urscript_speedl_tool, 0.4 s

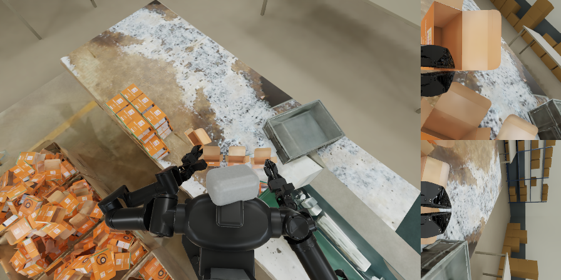R 293 1061 303, -22 20 96, 98 0 22, 3. L -69 1137 415, 36 46 81, 51 63 -59, 2. Camera 1334, -1 93 37, 100 1 0

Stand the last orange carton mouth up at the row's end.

speedl(in_tool([0.000, 0.000, 0.000, 0.00, 0.00, 0.00]), a=5) # right
rq_move(247) # right
speedl(in_tool([-0.093, 0.023, -0.028, 0.12, -0.28, -1.00]), a=5) # left
rq_move(255) # left
